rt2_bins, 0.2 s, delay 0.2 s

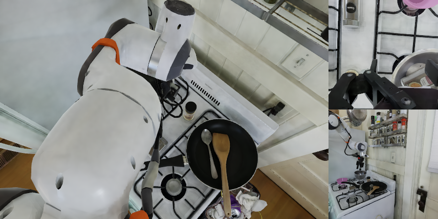R 484 293 213, -22 5 -97, -6 100 6, 72. Camera 265 33 902, 26 26 -93, 70 -72 -1

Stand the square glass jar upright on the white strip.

0 143 144 121 125 117 68 59
